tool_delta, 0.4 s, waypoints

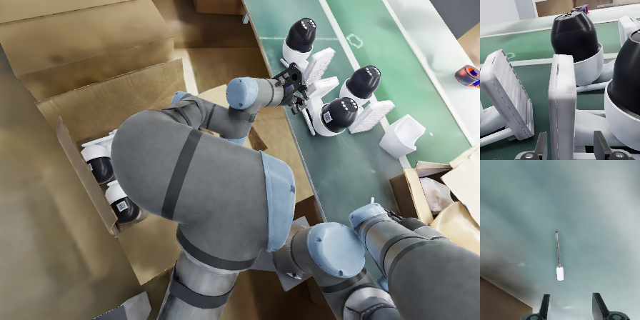R 625 646 140, 22 80 56, -93 -1 38, 41. L 364 609 517, 80 40 44, 42 15 -90, 45. Camera 727, 22 90 38, 97 -24 0

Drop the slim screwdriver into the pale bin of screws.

R486494548508510509501 L500500500500500500499
